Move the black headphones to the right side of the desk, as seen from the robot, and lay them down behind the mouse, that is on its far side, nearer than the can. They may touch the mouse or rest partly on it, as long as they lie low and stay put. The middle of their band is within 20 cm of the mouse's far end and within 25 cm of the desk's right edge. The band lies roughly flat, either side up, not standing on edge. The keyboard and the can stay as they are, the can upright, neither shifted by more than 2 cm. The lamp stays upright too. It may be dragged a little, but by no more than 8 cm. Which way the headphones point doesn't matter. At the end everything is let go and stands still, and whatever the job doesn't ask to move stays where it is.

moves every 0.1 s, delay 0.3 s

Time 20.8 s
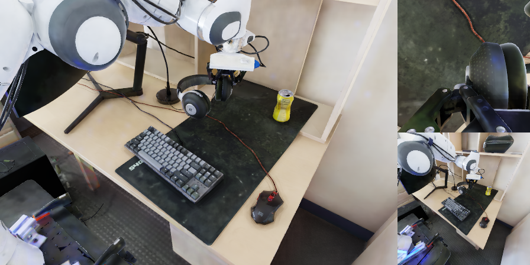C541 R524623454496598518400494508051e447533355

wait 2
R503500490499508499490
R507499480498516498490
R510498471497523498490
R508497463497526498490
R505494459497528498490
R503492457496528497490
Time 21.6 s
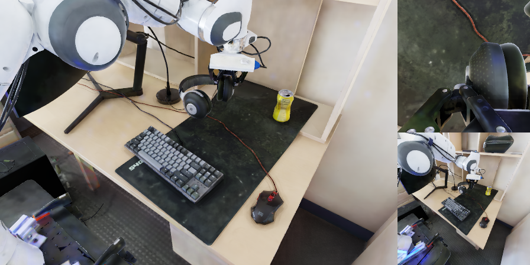C541 R527624452499598518402495518051e446533355

R501492456496529498490
R500492455496529498490
R501493455496529497490
R501493455496528497490
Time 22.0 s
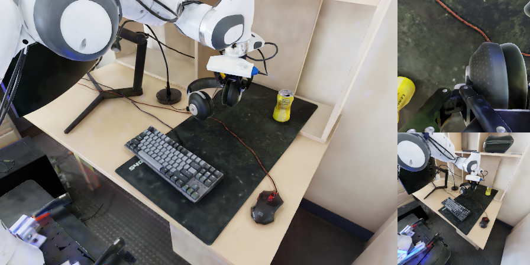C541 R532623443505599515410498544051e445528353

R501493455496528497490
R502493455496528497490
R502493455496528496490
R503494455496528496490
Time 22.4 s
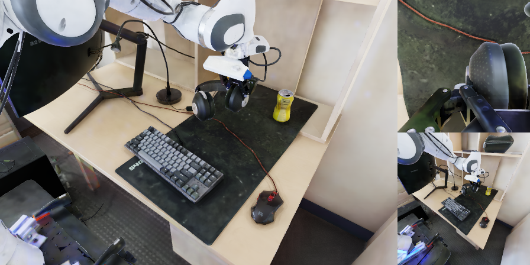C541 R535622433510599510426501567051e442524352

R502494456496528496490
R502494456496528496490
R502494457496527496490
R502493457496527496490
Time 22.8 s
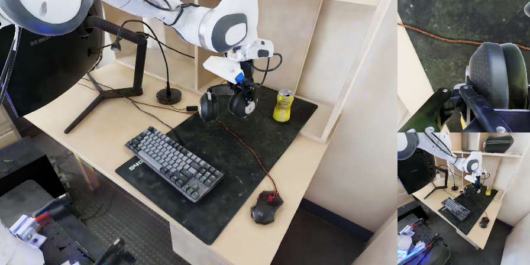C541 R538622423514599504448504585051e440521351

R502493456495527497490
R501493456495528497490
R500493455495528498490
R500493455495528498490
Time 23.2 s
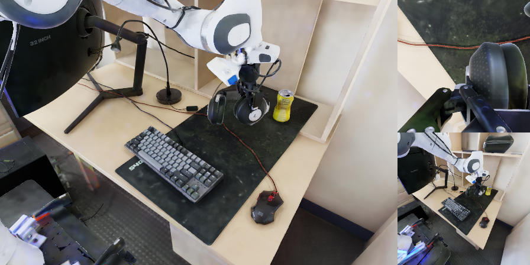C541 R542621413518598498473507596051e438519350

R499495455495528499490
R500496456495528499490
R499501457494528499490
R500506459494528498490
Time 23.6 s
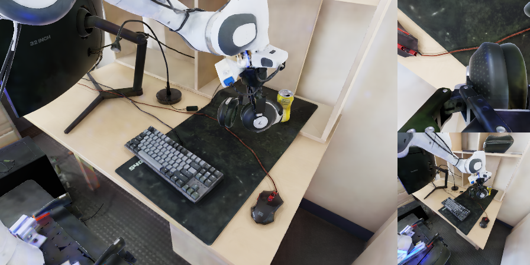C541 R546620403519598490501510600051e438519350

R499514463494528498490
R500522466494528498490
R498531471494526498490
R498537475495524499490
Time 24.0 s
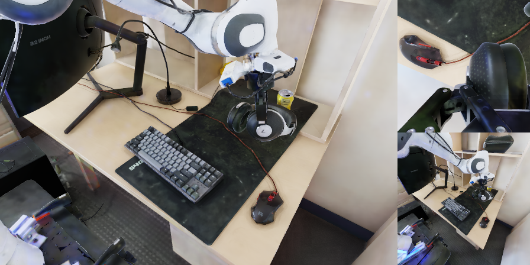C541 R548621393516597483528512595051e439520350

R497542481496517499490
R497540487497510500490
R498536491498506500490
R500529494499503499490
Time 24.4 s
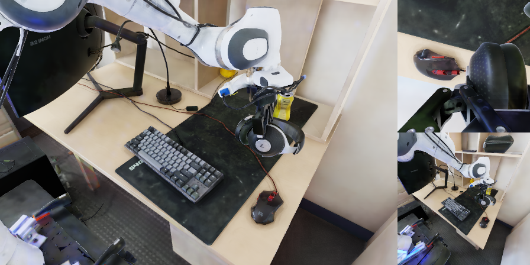C541 R547631386513596476550515586051e441524352

R500524494
R500521495
R499519495
R499517494
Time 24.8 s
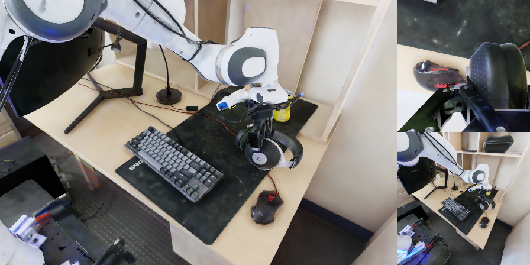C541 R547640385512596474552516584051e443528355

R498515494
R498514494
R498514494
R498515494
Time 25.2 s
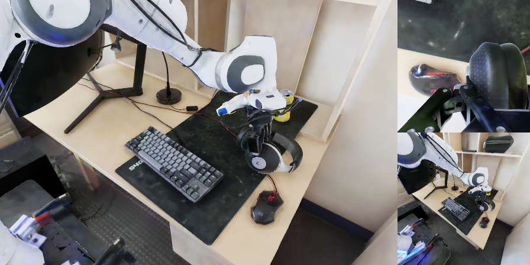C541 R547644385512596474552516584051e443530356

R498513494
R498510494
R498508494
R498506495501502500538
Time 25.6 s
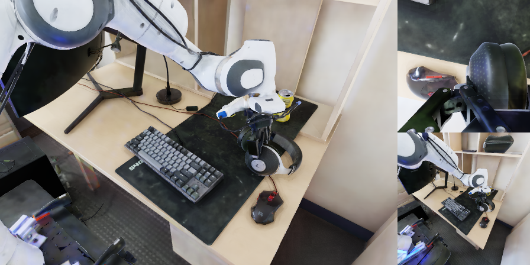C541 R547647385513596473552516584051e444531356

R497505495501502500538
R497504496501501501538
R496503498500500501530
R495502500500500501521
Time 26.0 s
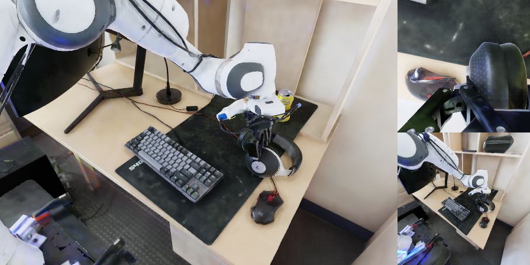C541 R548648384513596473554516583059e444531356

R496500501500500501512
R497499501
R498498500
R499498499
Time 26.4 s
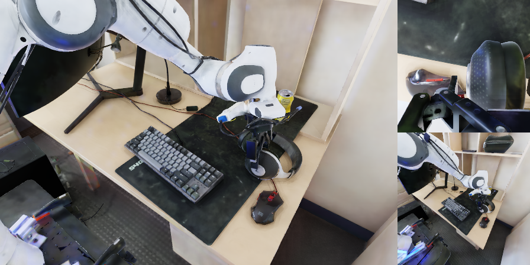C541 R547649383512596474554516583089e445531356

R499498499
R499498499
R499498499
R499498499
R499498499
R499499499
R498499499
R498500499
R498500499
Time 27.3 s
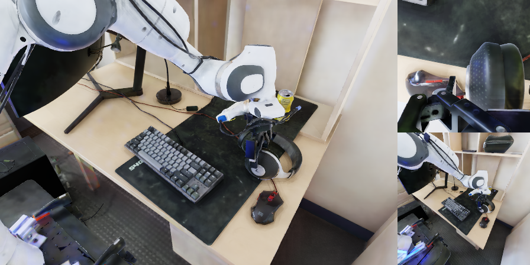C541 R547649383512596474554516583089e444531356

hold
R498488502
R497477506
R495461510
R494449514
R493441516
R494437517
R495437517
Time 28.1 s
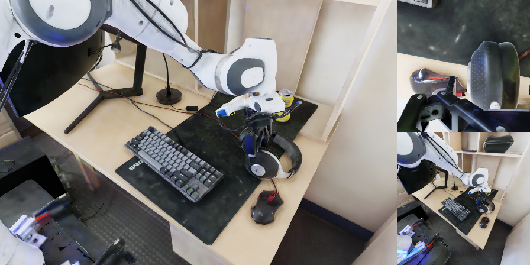C541 R546641385511596475554515583089e443527354

R497438517
R500458511498500498500
R503477506497500498500
R505493501497500498500
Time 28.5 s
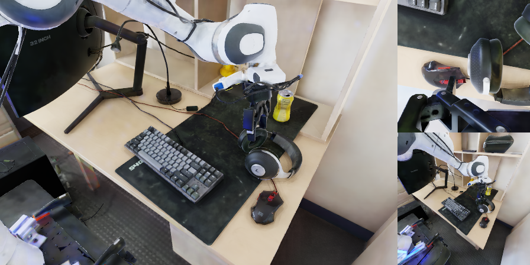C541 R542622391510597476554515583089e439521352

R506501499496500498500
R506503500497500498500
R506503500497500498500
R506503501497500499500
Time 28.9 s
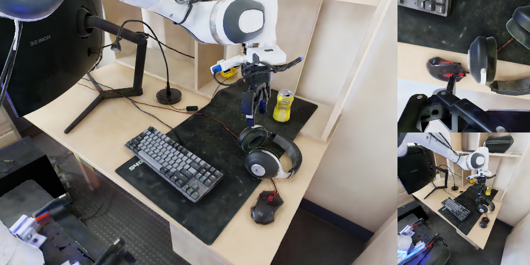C541 R542615392511597476554514583089e437518350

R506502502
R505501502
R504500502
R503499501
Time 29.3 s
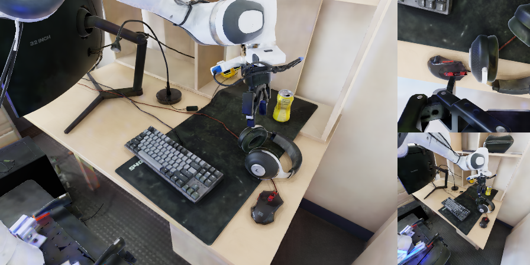C541 R542616392511596474554516583089e437519351

hold
hold
hold
hold
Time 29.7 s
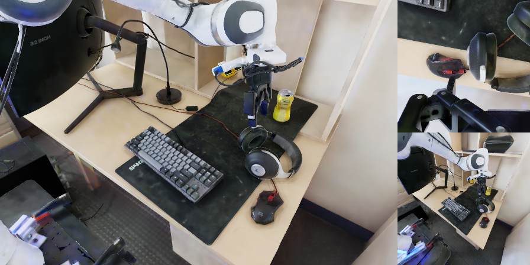C541 R543616392512596473554516583089e437520352

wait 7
R498501501
R498501501
R498501501
R498501501
R498501501
R498501501
R498501501
hold
hold
hold
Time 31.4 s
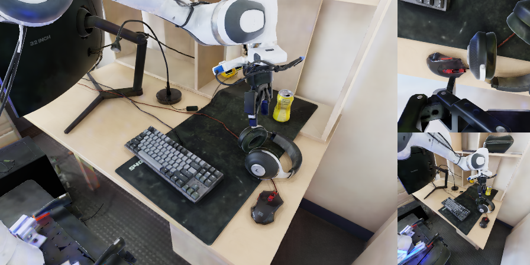C541 R543616392512596473554517583089e437520353

hold
hold
hold
hold
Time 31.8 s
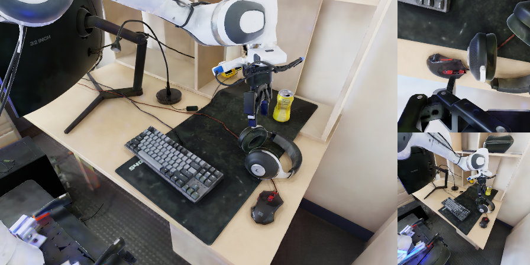C541 R543616392511596473554517582089e437520352

done
